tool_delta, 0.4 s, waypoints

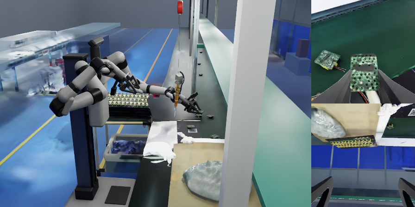R -103 451 1455, 78 62 -10, 12 1 99, 89. L 301 735 1848, 80 48 -36, -46 9 -88, 33. Camera 804, 0 34 94, 100 0 0

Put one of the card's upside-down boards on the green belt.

R500500500500500500499 L514502560514496484495
